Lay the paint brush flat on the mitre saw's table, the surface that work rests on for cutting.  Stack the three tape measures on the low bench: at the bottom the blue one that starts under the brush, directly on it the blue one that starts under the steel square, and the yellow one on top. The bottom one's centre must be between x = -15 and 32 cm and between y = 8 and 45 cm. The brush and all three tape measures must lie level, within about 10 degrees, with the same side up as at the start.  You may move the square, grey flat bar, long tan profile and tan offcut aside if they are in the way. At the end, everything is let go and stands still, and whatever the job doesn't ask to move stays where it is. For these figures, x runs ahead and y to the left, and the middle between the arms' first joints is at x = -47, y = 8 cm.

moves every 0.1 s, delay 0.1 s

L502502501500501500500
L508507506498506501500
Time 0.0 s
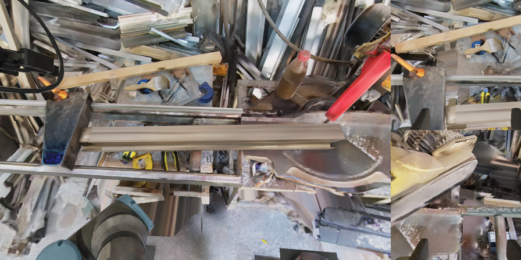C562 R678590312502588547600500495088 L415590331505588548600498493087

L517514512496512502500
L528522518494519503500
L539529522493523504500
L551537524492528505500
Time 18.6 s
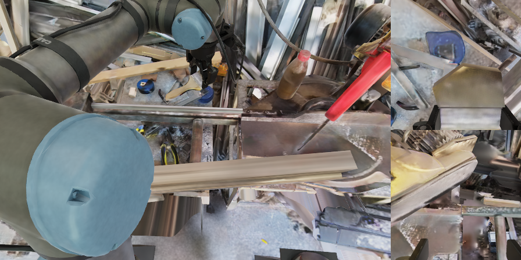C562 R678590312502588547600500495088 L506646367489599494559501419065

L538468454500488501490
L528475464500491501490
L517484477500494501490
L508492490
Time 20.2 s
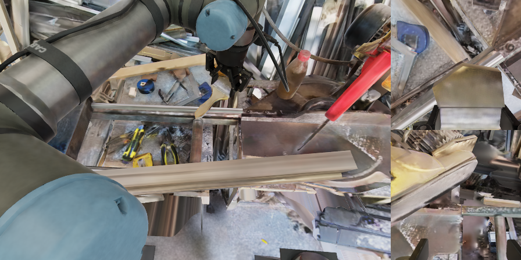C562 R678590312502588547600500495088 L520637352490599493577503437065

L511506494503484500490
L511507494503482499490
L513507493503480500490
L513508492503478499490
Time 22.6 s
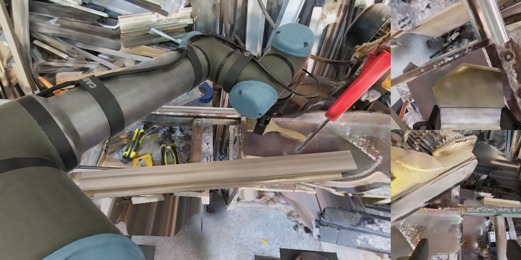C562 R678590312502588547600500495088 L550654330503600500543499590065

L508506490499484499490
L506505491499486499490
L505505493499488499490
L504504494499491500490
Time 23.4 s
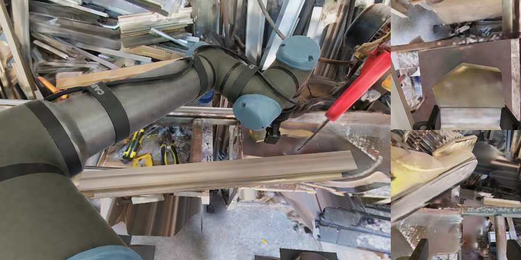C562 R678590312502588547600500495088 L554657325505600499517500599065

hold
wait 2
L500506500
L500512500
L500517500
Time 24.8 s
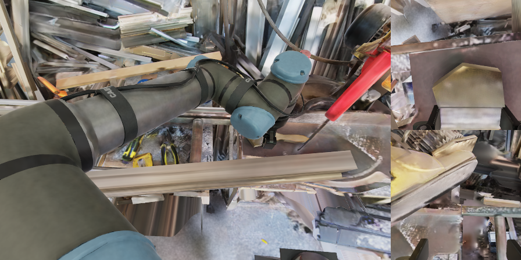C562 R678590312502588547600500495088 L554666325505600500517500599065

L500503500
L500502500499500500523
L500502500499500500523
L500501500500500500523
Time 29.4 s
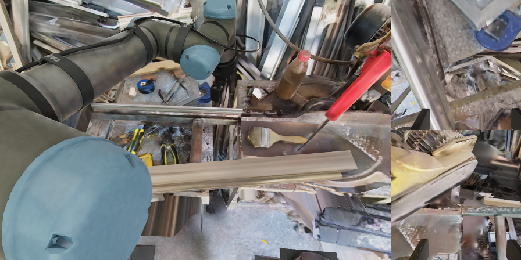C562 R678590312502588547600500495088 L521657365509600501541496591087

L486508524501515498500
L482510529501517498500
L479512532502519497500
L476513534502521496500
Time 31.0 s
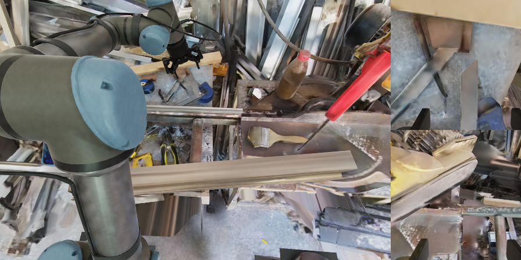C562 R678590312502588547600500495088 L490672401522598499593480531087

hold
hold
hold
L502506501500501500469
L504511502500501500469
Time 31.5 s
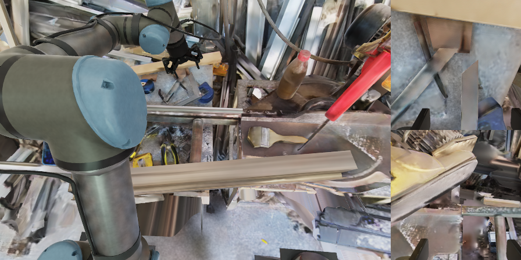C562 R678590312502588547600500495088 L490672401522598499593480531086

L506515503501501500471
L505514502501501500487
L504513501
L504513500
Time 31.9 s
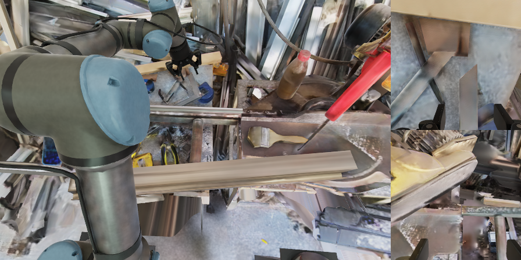C562 R678590312502588547600500495088 L492677402522598499593479529056

L504512500
L504512499
L503510499
L503509499
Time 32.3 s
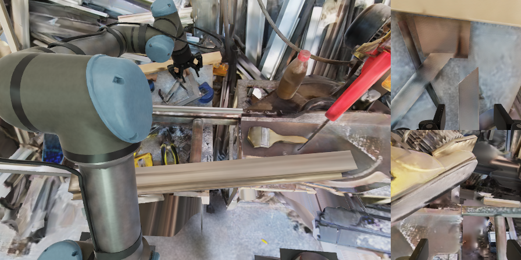C562 R678590312502588547600500495088 L493681402522598499593479529056

L502508500
L502508499
L501506499
L501504499499501500460
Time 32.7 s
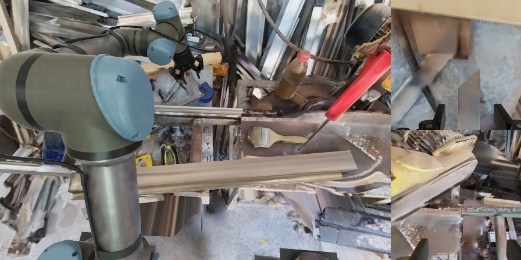C562 R678590312502588547600500495088 L494684402522598499593479529056

L501502500499501500460
L501501500500501500460
L500500500500500500461
L500500499500500500475
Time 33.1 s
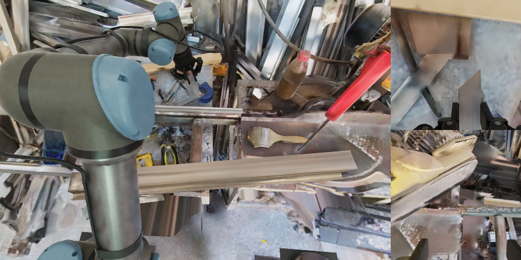C562 R678590312502588547600500495088 L494684403522598499594479529025

L500499499500500500475
L500499500501500500475
hold
hold
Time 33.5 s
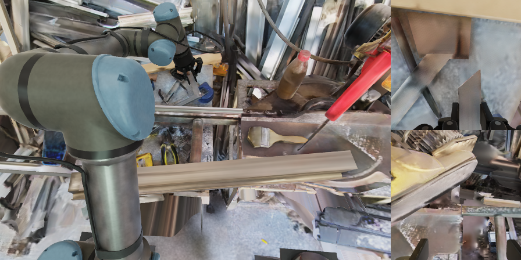C562 R678590312502588547600500495088 L494684402522598499594479528025

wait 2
L500497500500500504490
L500495501500500507490
L500490502500499512490
L500489502501499515490
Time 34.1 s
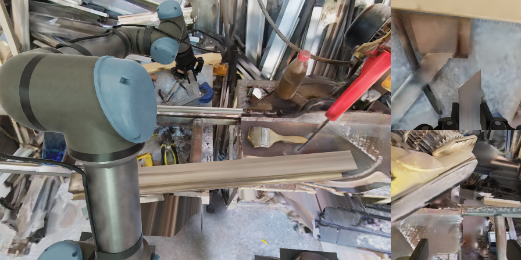C562 R678590312502588547600500495088 L494682403515599499595486529025

L500491501501499514490
L500493501500500511490
L500497501500500505490
hold
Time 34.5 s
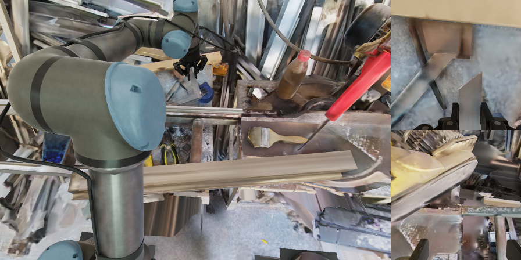C562 R678590312502588547600500495088 L494679403501600500596499529025

L500502500
hold
hold
L497501501500504500490
L494502501500508500490
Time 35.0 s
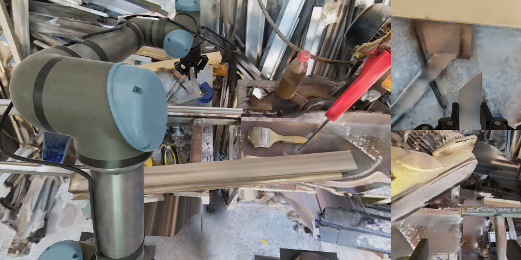C562 R678590312502588547600500495088 L494679403500600500596500528025

L489502502500514500490
L487503502500517500490
L488506503500516500490
L490511502500512500490
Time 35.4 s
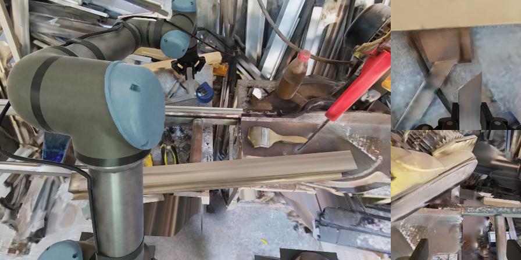C562 R678590312502588547600500495088 L490680403500600500600500509025

L494510501500507500490
L496512500500503500490
L499512500
L499510500
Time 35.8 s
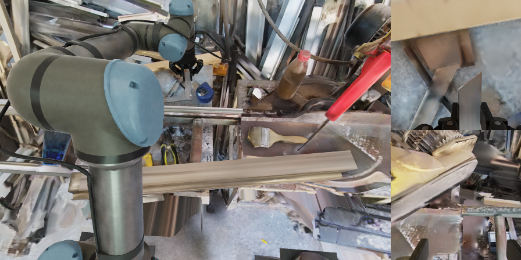C562 R678590312502588547600500495088 L489684404500600500600500503025

L499508499
L499506499
L499506499
L499504500
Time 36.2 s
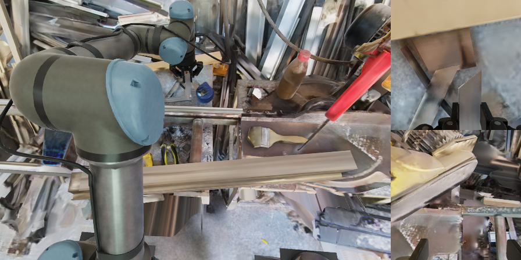C562 R678590312502588547600500495088 L489685404500600500600500503025

L499503500499500500517
L499502500499500500517
L499501500499500500517
L500501500500500500510
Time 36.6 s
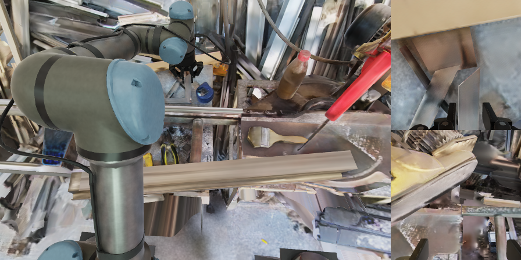C562 R678590312502588547600500495088 L489686404500600500600500503037

hold
hold
hold
hold
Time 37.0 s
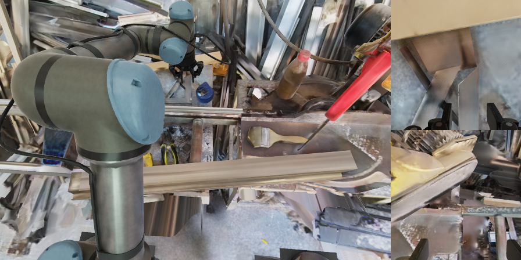C562 R678590312502588547600500495088 L489686404500600500600500503042

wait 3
L500494500500500500540
L500488500500500500540
L500482501500500500540
L500485502501500500531
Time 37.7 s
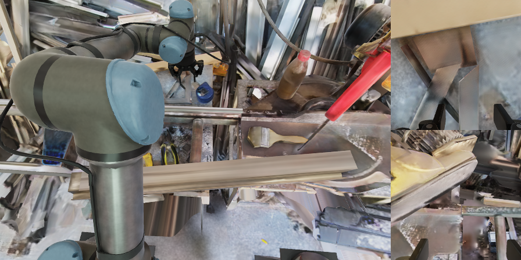C562 R678590312502588547600500495088 L489683403500600499600500503069

L500485501501500500519
L500484501501500500506
L500483500
L500488502
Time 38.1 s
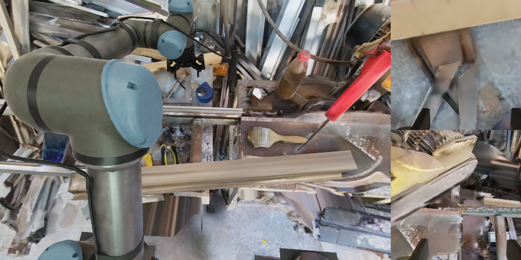C562 R678590312502588547600500495088 L488679403500600499600500503087

L500494501
L500497502
L500498501
L500497501
L500498501
L500498501
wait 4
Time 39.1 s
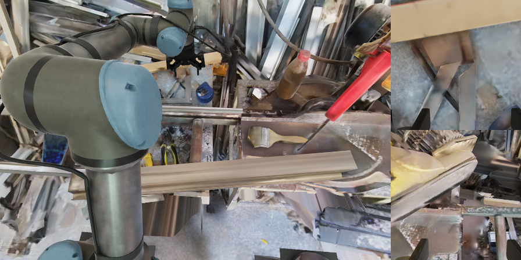C562 R678590312502588547600500495088 L488677404500600500600500503087

hold
L502499498500498500500
L508498494500493500500
L516497487500487500500
L523497480499481500500
L527496475499477500500
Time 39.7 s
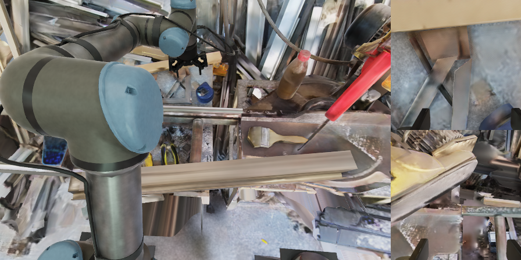C562 R678590312502588547600500495088 L492676401500600500599500514087

L528496472499475500500
L527496471500475500500
L524496475500477500500
L519497479500481500500
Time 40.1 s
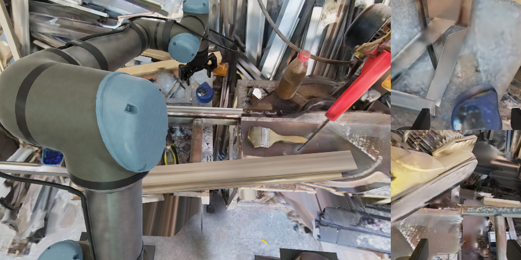C562 R678590312502588547600500495088 L502674391500600500588500547087

L512499486500488500500
L505501492500495500500
L502501498
hold
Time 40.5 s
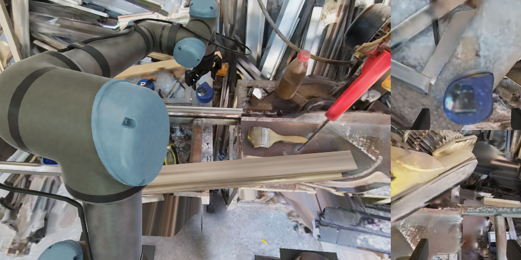C562 R678590312502588547600500495088 L505674388500600500583500556087

hold
L500502498
L500502498
L500502499
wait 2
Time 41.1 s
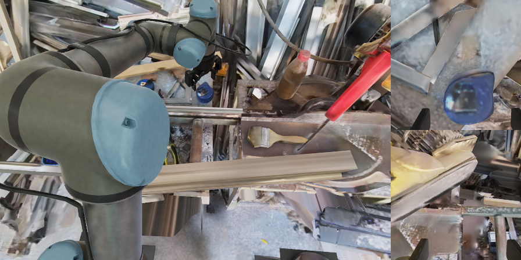C562 R678590312502588547600500495088 L505674387500600500583500556087

L500506500
L501512500499499500500
L501517500
L500518499500498500500
L500517500
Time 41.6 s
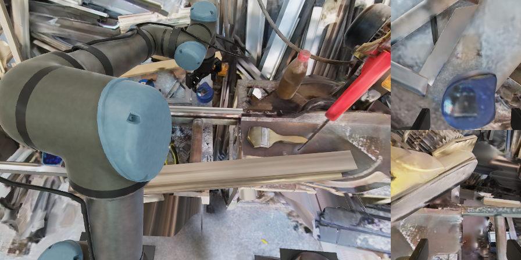C562 R678590312502588547600500495088 L506678388500600500583500556087

L500518499
L500517500499499500500
L499517499
L499512500
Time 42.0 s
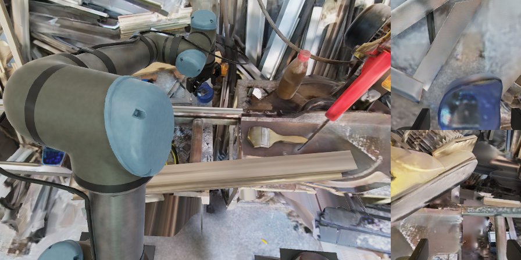C562 R678590312502588547600500495088 L506684387500600500582500557087

L499510500
L499509500
L499507500500499500460
L499504500500499500460
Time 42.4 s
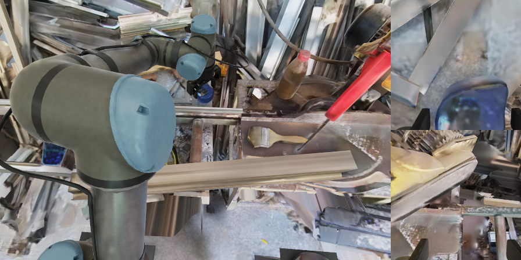C562 R678590312502588547600500495088 L506687387500600500582500558086

L499501500500499500460
L499501500500500500460
L499501500500500500460
L499501500500500500460
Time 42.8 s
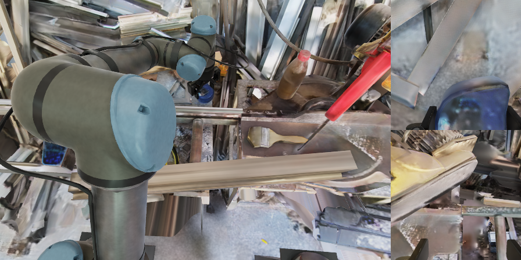C562 R678590312502588547600500495088 L506687388500600500582500558074

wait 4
L499495500
L499489500
L499483500
L499481501
L499487501
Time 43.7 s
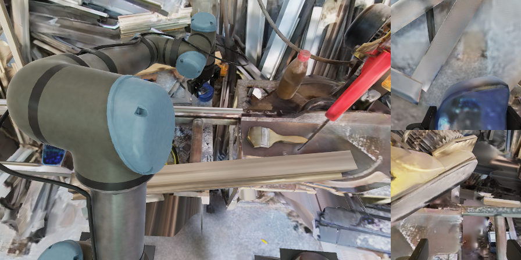C562 R678590312502588547600500495088 L506683387500600499582500558074

L499487501
L499486501
L499481501
L499485501
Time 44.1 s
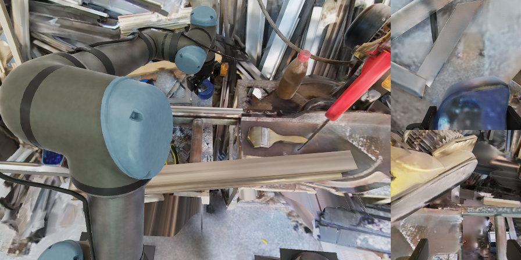C562 R678590312502588547600500495088 L506679387500600499582500558074

L499491501
L499496501
L500498501
L500498501
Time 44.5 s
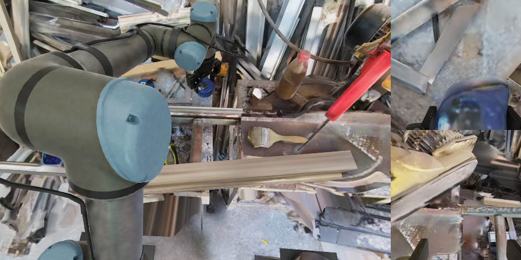C562 R678590312502588547600500495088 L506677387500600500582500558074

L499498501
L499498501
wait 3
L482497507
L436491520
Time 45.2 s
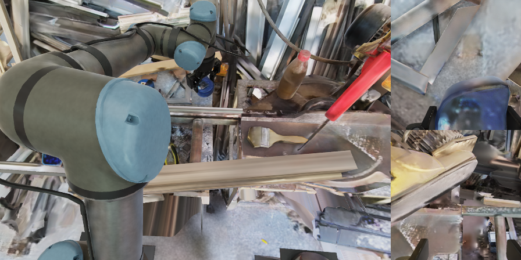C562 R678590312502588547600500495088 L505676388500600500581500558074

L380483530
L345480526
L396487513
L410490504
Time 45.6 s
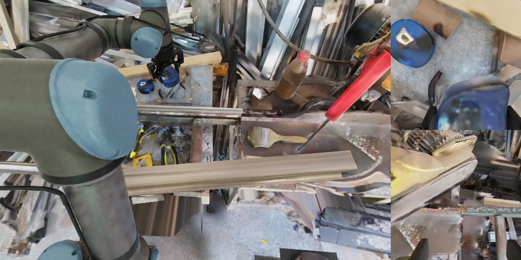C562 R678590312502588547600500495088 L459670397500600500581500558074

L438493500
L446494499
L488499498
L500501499
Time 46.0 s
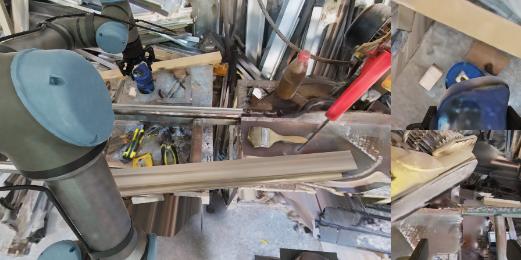C562 R678590312502588547600500495088 L444668398500600500581500558074

L501501499
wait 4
L498506502
L497512504
L496516505
L497512504
L497512503
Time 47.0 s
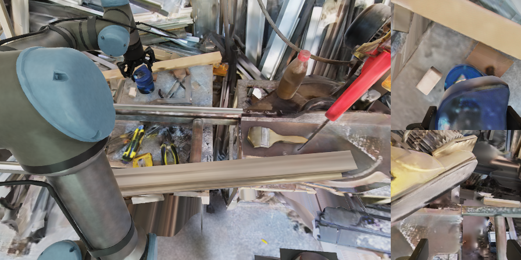C562 R678590312502588547600500495088 L443671399500600500582500558074

L497514503
L497517503
L498516502
L498512502
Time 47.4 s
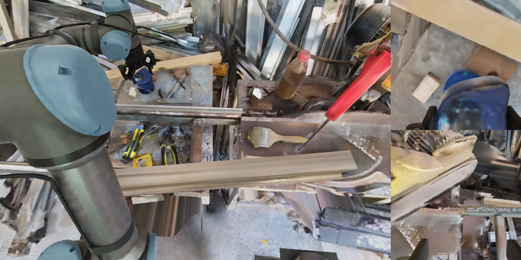C562 R678590312502588547600500495088 L443677400500600500582500558074

L499509501
L499507500
L499507500
L499504500
